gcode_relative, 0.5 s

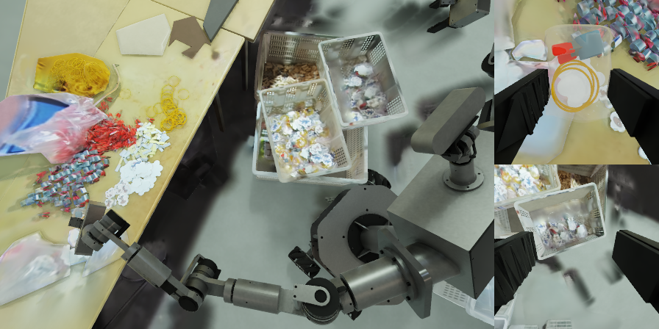R 290 -523 238, 28 -4 -96, 61 -76 21, 72. L 654 742 88, 51 22 -83, 51 -86 9, 57. Camera 264 393 1024, 15 -16 -98, -72 -70 0

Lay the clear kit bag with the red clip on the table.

T2 G91 G1 X-102.2 Y210.2 Z-31.4 A6.7 B-3.4 C16.0 S52.5
